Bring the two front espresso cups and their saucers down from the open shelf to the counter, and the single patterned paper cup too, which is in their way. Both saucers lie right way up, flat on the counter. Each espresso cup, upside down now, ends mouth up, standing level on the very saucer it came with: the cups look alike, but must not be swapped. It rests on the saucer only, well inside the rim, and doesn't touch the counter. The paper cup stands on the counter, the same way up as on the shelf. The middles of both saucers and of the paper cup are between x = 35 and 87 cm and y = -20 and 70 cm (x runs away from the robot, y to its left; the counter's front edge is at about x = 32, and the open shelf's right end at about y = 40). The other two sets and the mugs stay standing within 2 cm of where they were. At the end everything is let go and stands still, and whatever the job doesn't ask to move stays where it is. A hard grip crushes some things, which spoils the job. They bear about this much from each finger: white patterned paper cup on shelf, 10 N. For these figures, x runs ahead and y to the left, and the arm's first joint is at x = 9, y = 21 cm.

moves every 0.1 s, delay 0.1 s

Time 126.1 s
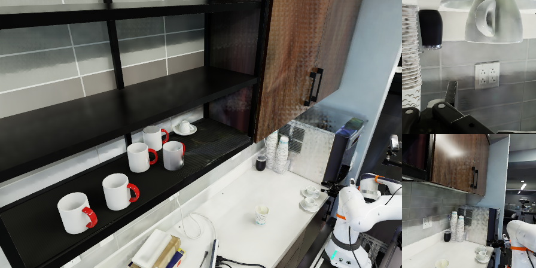C529 R706803615410510541458499409082e768726490

hold
hold
hold
hold
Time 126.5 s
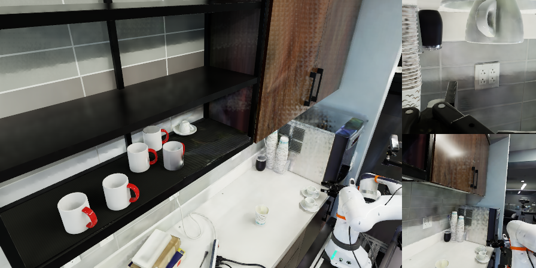C529 R706803615410510541458499409082e768726491

hold
hold
hold
hold
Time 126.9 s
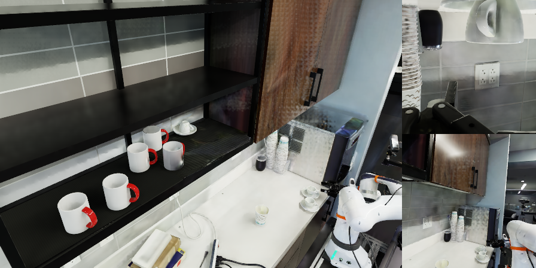C529 R706803615410510541458499409082e768726491

done
